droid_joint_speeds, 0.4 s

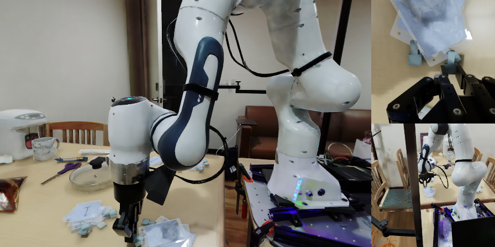R joints 29 26 -2 -135 -8 165 34, 456 233 31, 6 -3 -100, -4 100 -3, 20. Camera 257 609 417, 16 -96 -23, -99 -16 1

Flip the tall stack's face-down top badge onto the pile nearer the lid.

[-0.21, 0.10, 0.17, 0.15, 0.18, -0.17, -0.23, 0.62]
